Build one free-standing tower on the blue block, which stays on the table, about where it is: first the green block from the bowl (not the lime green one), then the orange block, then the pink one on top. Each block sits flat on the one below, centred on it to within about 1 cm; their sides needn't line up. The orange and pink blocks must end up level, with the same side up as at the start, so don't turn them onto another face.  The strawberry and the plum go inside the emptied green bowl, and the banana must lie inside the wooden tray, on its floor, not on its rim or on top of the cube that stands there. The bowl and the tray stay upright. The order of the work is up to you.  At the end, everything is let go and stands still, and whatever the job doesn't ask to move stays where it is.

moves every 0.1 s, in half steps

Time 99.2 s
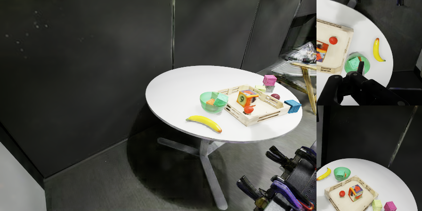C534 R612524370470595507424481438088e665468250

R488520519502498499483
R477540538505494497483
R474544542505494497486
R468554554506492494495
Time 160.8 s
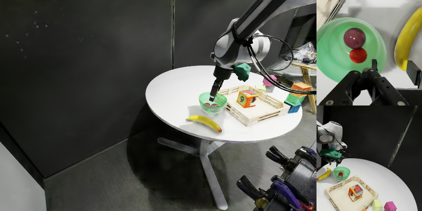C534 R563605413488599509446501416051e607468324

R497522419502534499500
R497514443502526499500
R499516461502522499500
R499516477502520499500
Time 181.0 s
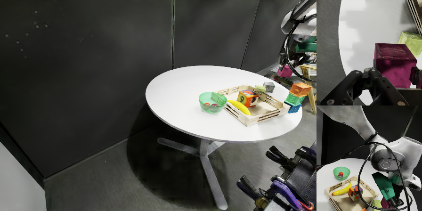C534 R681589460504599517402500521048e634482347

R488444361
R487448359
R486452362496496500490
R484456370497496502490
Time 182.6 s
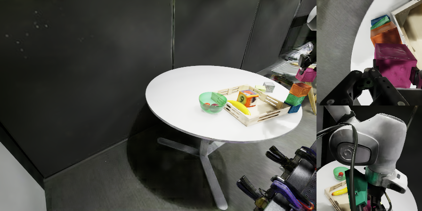C534 R681583431503599516402500520048e635464325

R492490469
R492490472
R493490474
R493490474
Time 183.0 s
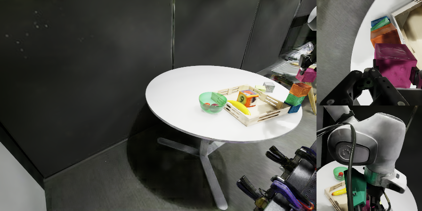C534 R681583429503599516402500520048e635463324

R492490476
R494492483
R495494489
R500498496
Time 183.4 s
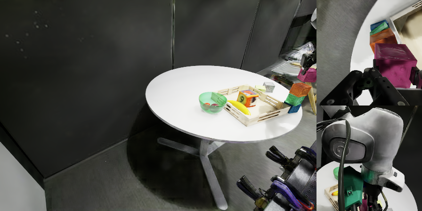C534 R680581427503599516402500519048e636462321

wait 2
R502502503
R502502503
R502502503
R502502503
R502502503
R502502503
R502502503
R502516506
R504530510
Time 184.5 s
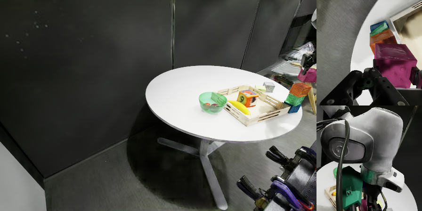C534 R680582426503599515402500520048e636462321

R502536511
R501538513
R501532516
R503524517
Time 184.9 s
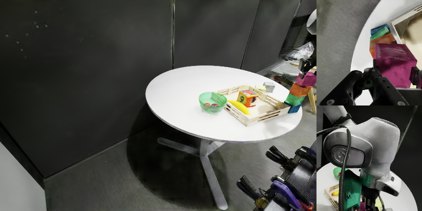C534 R680587426504599513402501520048e635463324

R505514516506498501490
R506508513507498500490
R504504514507498500490
R503502512508498502490
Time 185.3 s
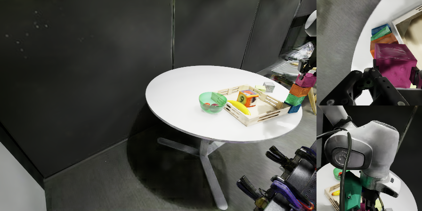C534 R680588426504599513402502521048e634464325

R502504511507498503490
R502504511507498503490
R503504508506498501526
R502504503503498501526
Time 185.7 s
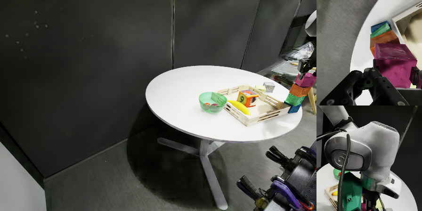C534 R680588428503599515402500520052e635464326

R499502503502498499526
R497502499500498500518
R497502499500500500509
hold
